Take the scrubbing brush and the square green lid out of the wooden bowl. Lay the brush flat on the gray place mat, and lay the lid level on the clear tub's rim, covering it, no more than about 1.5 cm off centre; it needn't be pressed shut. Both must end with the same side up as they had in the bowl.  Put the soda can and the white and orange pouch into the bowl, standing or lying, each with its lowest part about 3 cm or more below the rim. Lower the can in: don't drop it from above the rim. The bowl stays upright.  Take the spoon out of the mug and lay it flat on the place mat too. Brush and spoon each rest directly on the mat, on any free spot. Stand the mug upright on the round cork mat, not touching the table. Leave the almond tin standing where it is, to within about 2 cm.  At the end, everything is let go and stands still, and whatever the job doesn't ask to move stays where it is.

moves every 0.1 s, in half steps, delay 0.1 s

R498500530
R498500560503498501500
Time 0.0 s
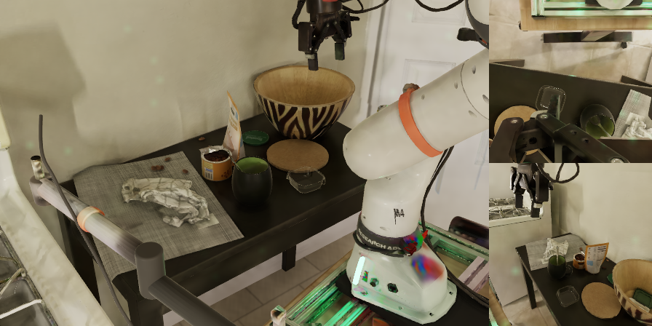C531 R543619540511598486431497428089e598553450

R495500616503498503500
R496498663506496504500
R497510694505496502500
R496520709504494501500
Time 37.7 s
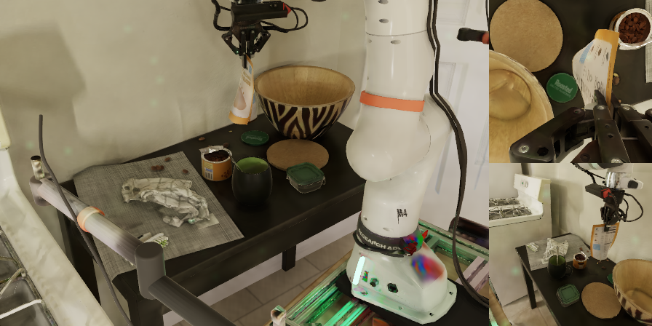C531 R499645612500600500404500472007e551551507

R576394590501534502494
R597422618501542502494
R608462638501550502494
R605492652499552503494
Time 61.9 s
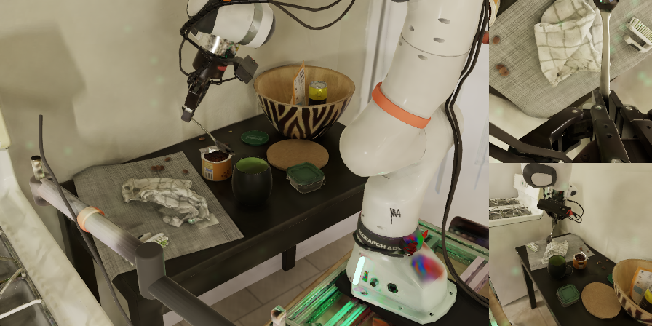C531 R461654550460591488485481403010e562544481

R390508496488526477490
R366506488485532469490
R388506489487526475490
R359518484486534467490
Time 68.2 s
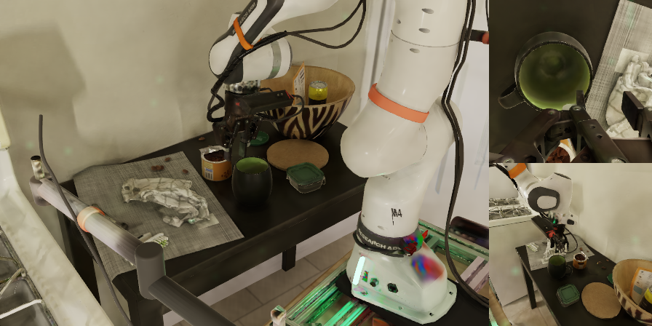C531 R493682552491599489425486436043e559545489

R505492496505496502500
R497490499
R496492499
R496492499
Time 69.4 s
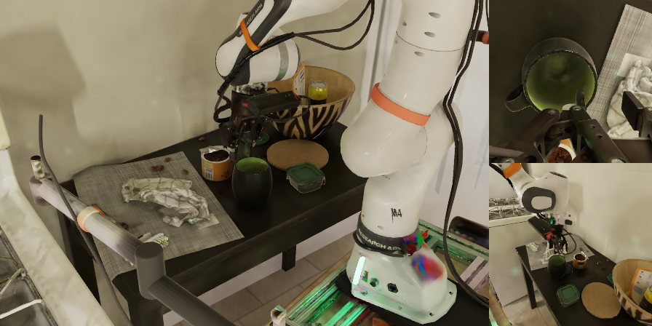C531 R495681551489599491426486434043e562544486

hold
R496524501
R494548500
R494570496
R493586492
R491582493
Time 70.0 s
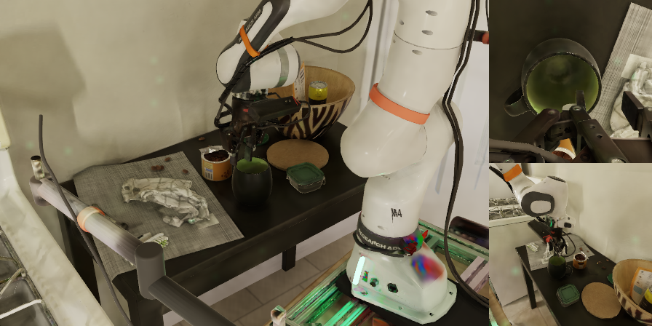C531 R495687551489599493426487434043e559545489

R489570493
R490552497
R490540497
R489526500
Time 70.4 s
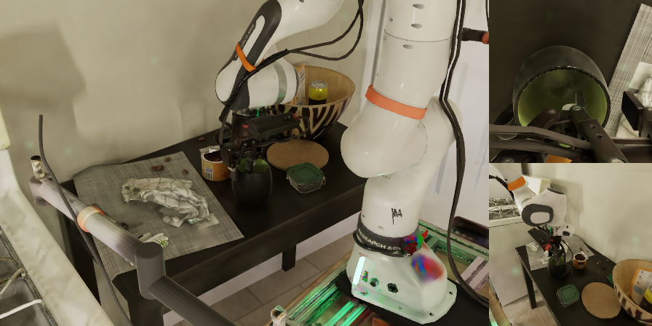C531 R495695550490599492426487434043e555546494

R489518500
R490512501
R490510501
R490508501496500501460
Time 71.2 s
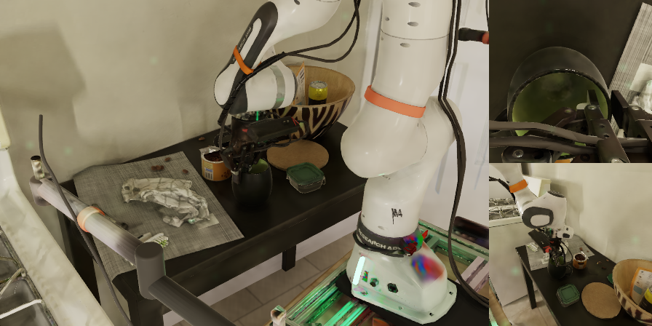C531 R494697549489599491426486434010e554547496

R497456503500500500491
R501438502500500500492
R503424501500500500492
R506430500500500500492
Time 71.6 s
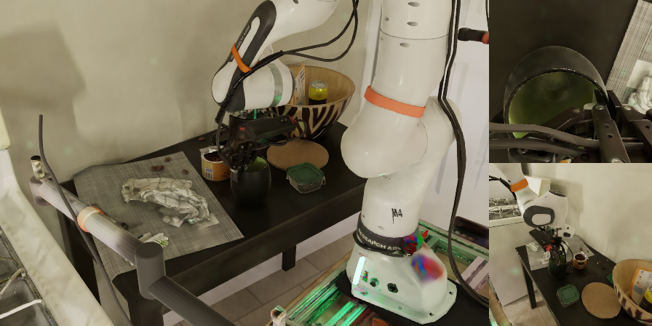C531 R493695550489599490426485434008e554547496

R511444500
R515458499
R516468498
R516474498
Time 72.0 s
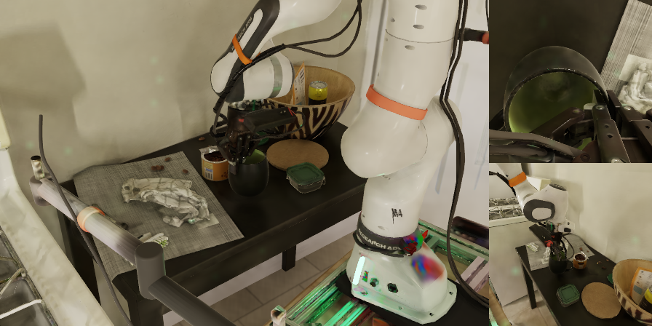C531 R492691550488599490427485434008e556546492

R516474498
R515476499
R512480498
R509488497
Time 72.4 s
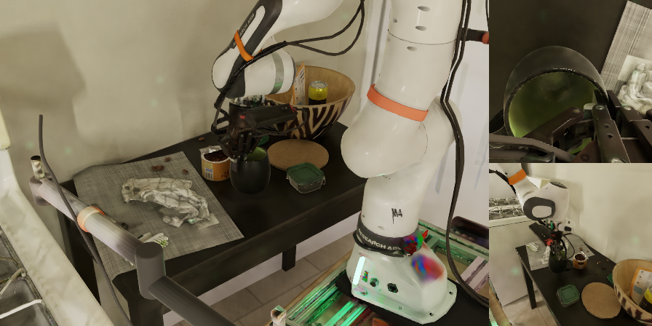C531 R493688550488599490426485434008e558545491

R508498497
R504502499
R500506500
R498506501
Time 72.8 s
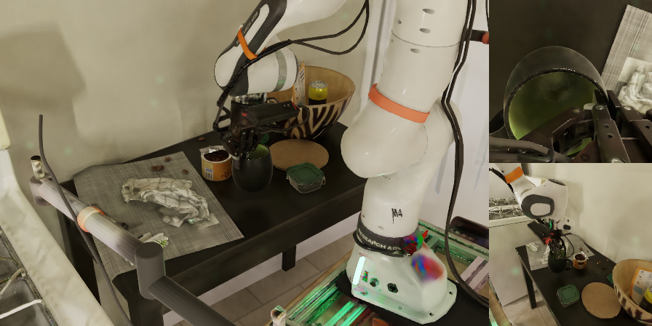C531 R495687549489599491426486434008e559545489

R497504503
R497504503
R497504503
R497504503
R497504503
R497504503
R507484525500508500492
R518464545502516499492
R541444592501532497493
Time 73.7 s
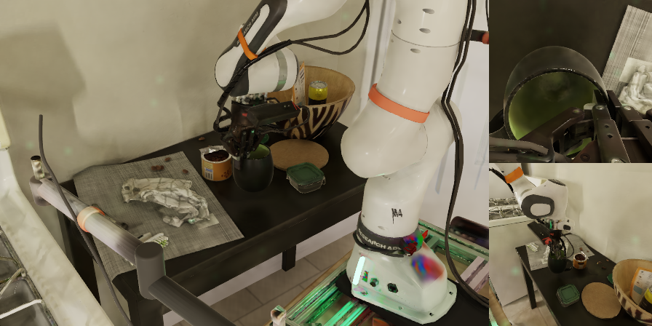C531 R495687550489599491425486436008e559545489

R563430624499544498492
R582436653499554498492
R590448665498558501492
R591474667497560499492
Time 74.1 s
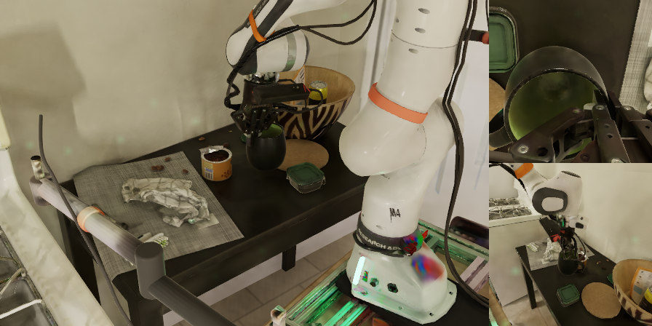C531 R506677572487599496411487457008e562545492

R585496669496562499492
R572528655494556500492
R561550642494550500492
R539578605494536500492
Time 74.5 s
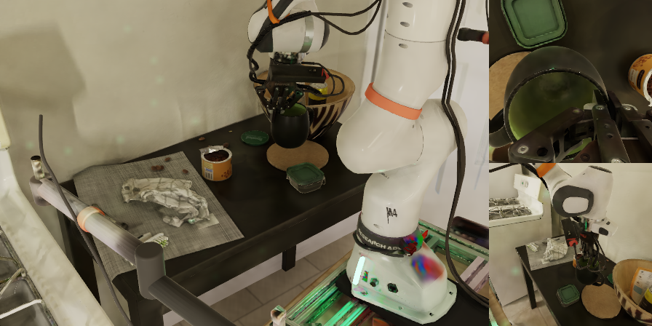C531 R520677595487599500402487486008e561547501

R519598576494526502492
R500594549497516503492
R490582531498510505492
R488558521499506504492
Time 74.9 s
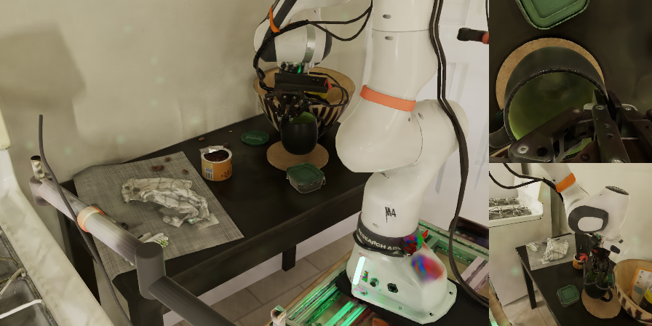C531 R524689602488599499401488495008e558552512

R487538517499504504492
R486518514502502506492
R485506512502502506492
R486502507500502506492
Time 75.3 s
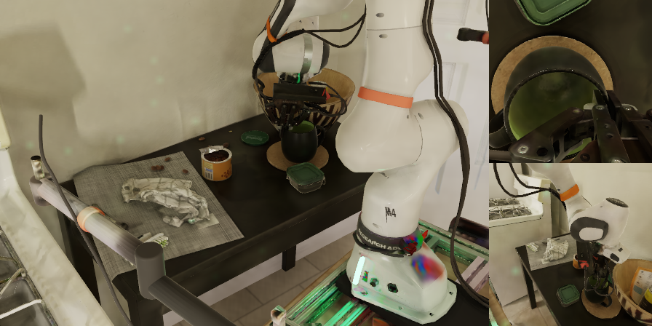C531 R525695604489599499401489497008e555555517

R485500505500502506492
R487500505500500506522
R487502505500500506522
R489502504500500506522
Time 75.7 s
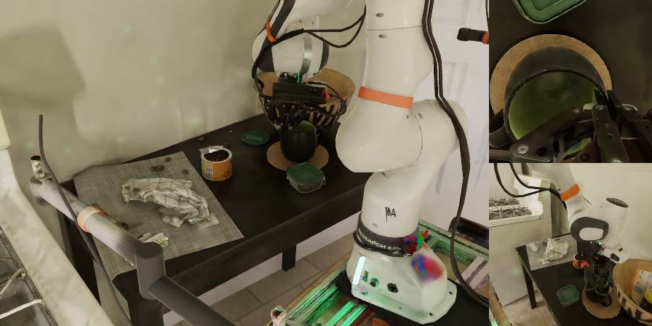C531 R524695605488599500401488498013e555555518

R494506500499498504512
R501508497
R505510496
R505508496
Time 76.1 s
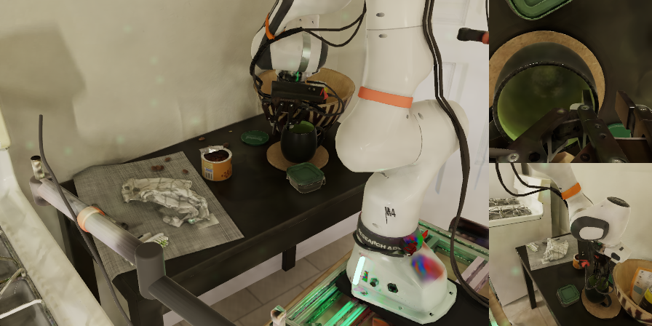C531 R522694605486599500401486498031e555555518

R503506497
R501504497
hold
hold
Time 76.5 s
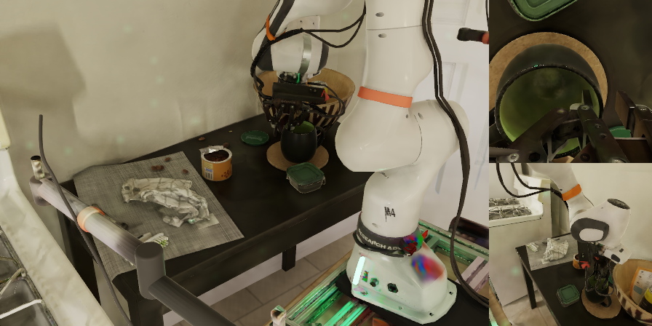C531 R523695605486599499401486497031e556555518

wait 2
R502468499
R502438499
R502384489501502496516
R504338475499502490516
R509324454498502482540
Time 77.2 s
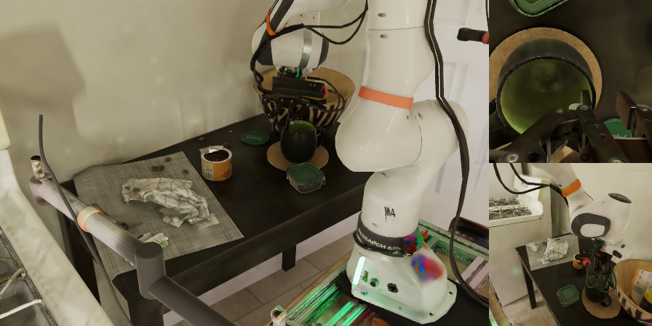C531 R522689606485599500401485497038e557553514

R511326437500502475533
R515364433500504475540
R518400438498504477536
R522444454498504482526
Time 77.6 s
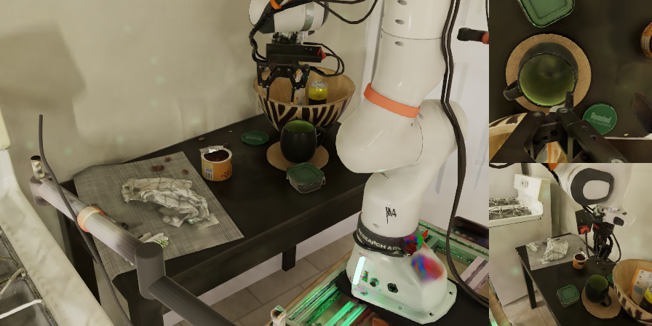C531 R521663600494600501400494495072e562546500

R523474469497504486517
R522492479499504490507
R519496483497504491500
R518496485497504492500
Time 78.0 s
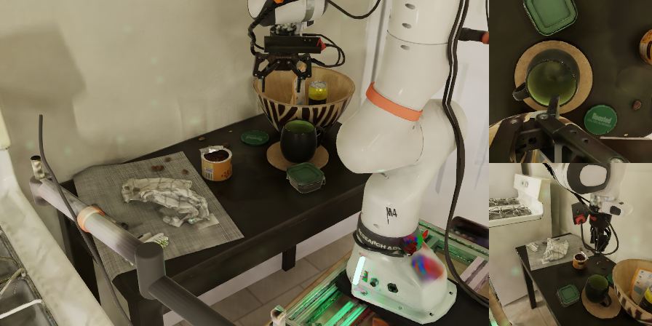C531 R521661598496600501400496495089e564545495

R519492487499504492500
R515492488500504494500
R509492490
R504494492
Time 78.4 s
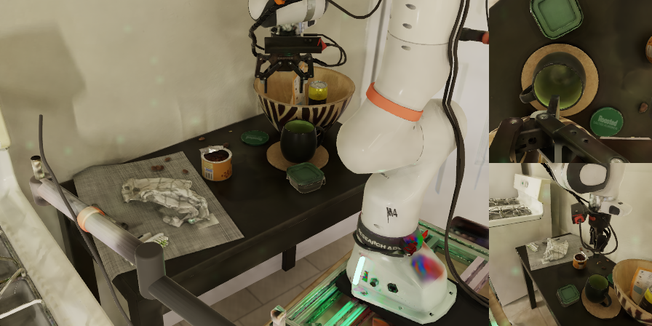C531 R523661597499600500400499497089e564545495

R503496497
hold
hold
hold
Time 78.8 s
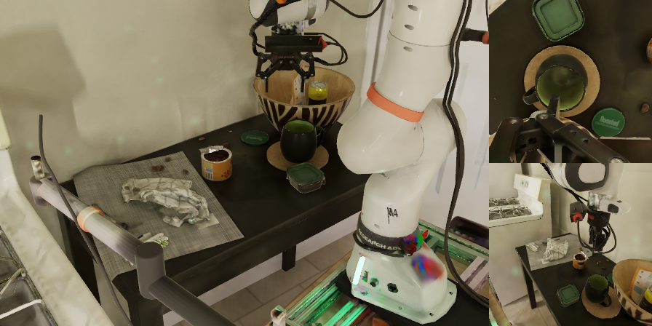C531 R524660596500600500400500498089e564545494

hold
hold
hold
hold
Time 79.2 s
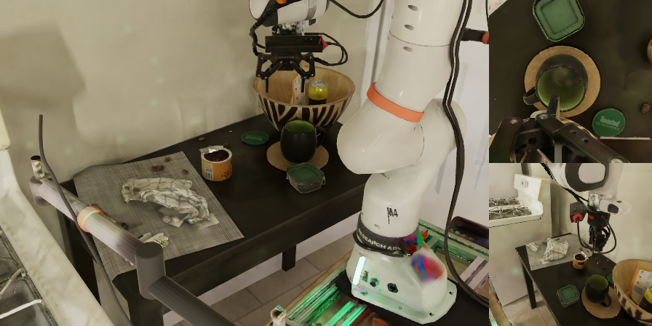C531 R524660596500600500400500498089e565545494

hold
hold
hold
hold
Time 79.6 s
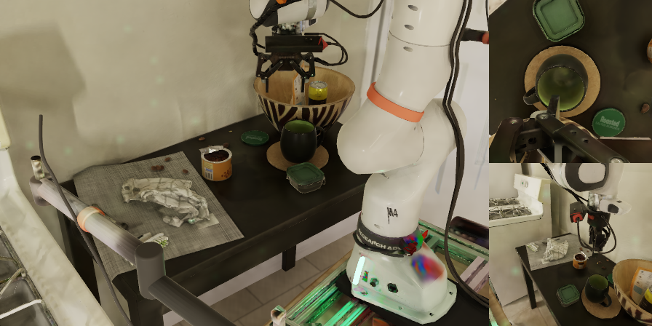C531 R524660596500600500400500498089e565545494

hold
hold
hold
hold
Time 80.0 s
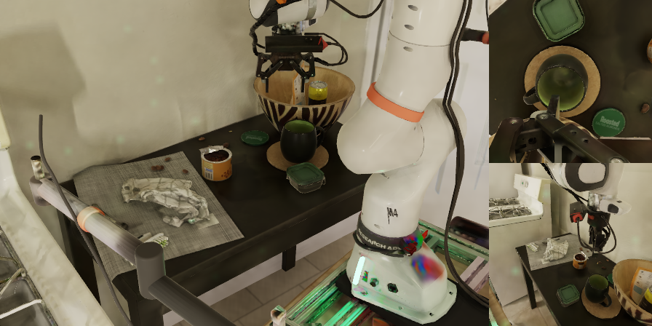C531 R524660596500600500400500498089e565545494

done
